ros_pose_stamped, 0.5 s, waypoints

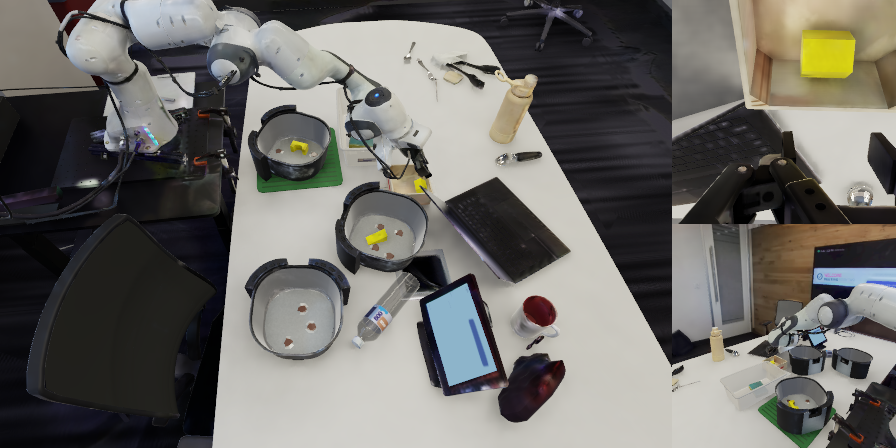R 845 -200 113, 52 -7 -85, 7 100 -4, 52. Camera 443 -1034 1120, 7 55 -83, 99 -13 0
pose: {position: {x: 0.8452, y: -0.2003, z: 0.1128}, orientation: {x: 0.028, y: 0.962, z: -0.028, w: 0.271}}
gripper: {position: 0.0519}

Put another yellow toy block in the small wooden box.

pose: {position: {x: 0.7798, y: -0.1613, z: 0.1828}, orientation: {x: 0.057, y: 0.974, z: -0.015, w: 0.220}}
gripper: {position: 0.0520}
